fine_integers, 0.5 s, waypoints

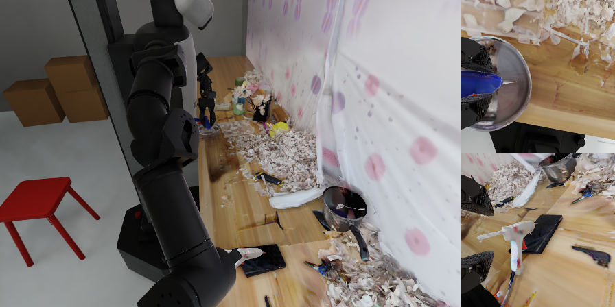R 152 -599 139, 45 62 -64, -71 -19 -68, 53. L 138 269 45, -2 -30 -95, -97 -22 9, 31. Camera 115 -909 742, 10 79 -61, 99 -13 0
15238,-59917,13918,-19323,11953,-784,5271,13759,26946,4483,22622,-17807,2572,3072

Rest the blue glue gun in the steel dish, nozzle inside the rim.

15258,-59924,13924,-19331,11959,-779,5360,13877,26947,3569,22572,-17900,2580,0
